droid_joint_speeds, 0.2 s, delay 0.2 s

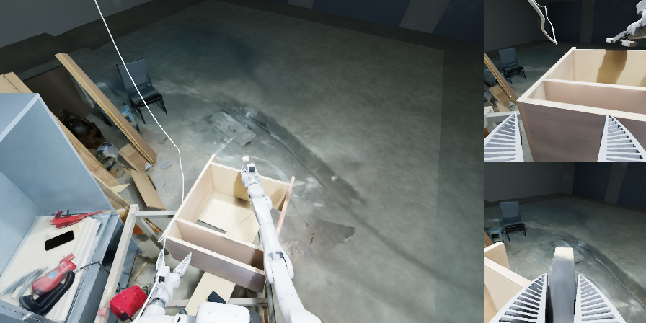R joints -5 8 -17 -62 8 -43 -7, 872 -8 323, 88 19 -43, 23 -97 4, 39. L joints 127 -4 -9 -163 -4 17 -5, 338 273 291, 93 4 -37, 3 -100 -3, 119. Camera -86 -40 1438, 67 5 -74, 10 -99 3

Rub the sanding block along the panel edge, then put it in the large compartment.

[0.00, -0.01, -0.01, 0.00, 0.01, 0.00, -0.01, 0.75, 0.00, 0.00, 0.00, 0.00, 0.00, 0.00, 0.00, 0.01]
